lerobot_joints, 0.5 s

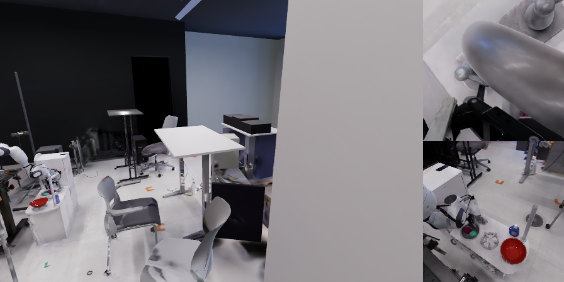R joints 17 91 0 -68 -18 174 -112, 644 217 35, 27 6 -96, -53 -83 -19, 87. Camera 1701 -2615 1276, 31 91 -26, 95 -32 0
{"j1.pos": 16.6, "j2.pos": 91.4, "j3.pos": 0.0, "j4.pos": -68.1, "j5.pos": -18.0, "j6.pos": 174.5, "j7.pos": -112.2, "grip.pos": 99}

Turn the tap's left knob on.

{"j1.pos": 16.9, "j2.pos": 90.2, "j3.pos": -1.1, "j4.pos": -70.2, "j5.pos": -18.1, "j6.pos": 176.3, "j7.pos": -112.7, "grip.pos": 100}
